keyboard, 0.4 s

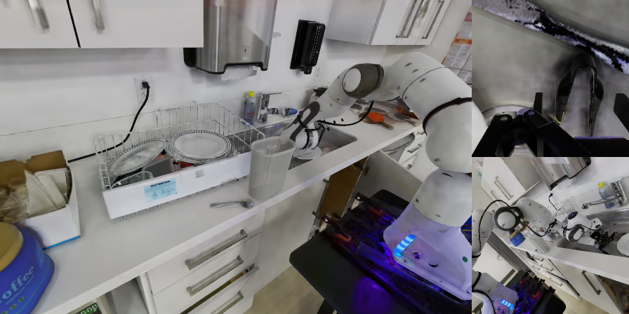R 298 692 1109, -16 95 26, -86 0 -52, 73. Camera 564, 4 52 85, 100 -7 0

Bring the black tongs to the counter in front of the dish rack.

> r1 x41
